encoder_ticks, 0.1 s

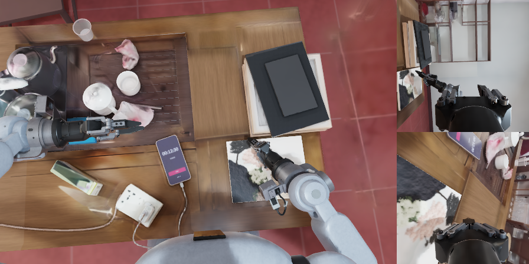R joints -90 51 25 134 -59 -1 -52, 365 -162 79, 64 34 -69, 60 33 73, 0. L joints 103 30 -32 -102 -132 41 74, 364 142 360, 0 -100 1, 0 1 100, 43. Camera 166 15 1139, 22 -2 -98, -8 -100 0
1029,2625,2336,3576,1375,2034,1457,0,3221,2393,1686,889,550,2514,2886,43

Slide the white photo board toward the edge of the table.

1084,2631,2302,3549,1373,2027,1414,0,3221,2393,1686,889,550,2514,2886,44
